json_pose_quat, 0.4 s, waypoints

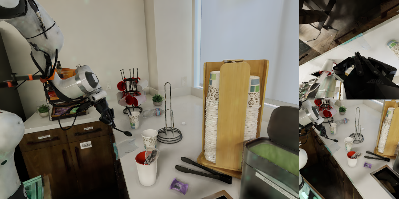R 441 228 146, 26 -22 -94, 72 69 4, 7. Camera 161 -549 503, 55 79 -27, 81 -58 -7
{"arm": {"position": [0.441, 0.228, 0.146], "rotation": [0.166, 0.392, 0.904, -0.050], "gripper": 0.007}}

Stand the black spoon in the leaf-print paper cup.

{"arm": {"position": [0.483, 0.182, 0.253], "rotation": [-0.027, 0.496, 0.865, 0.074], "gripper": 0.000}}
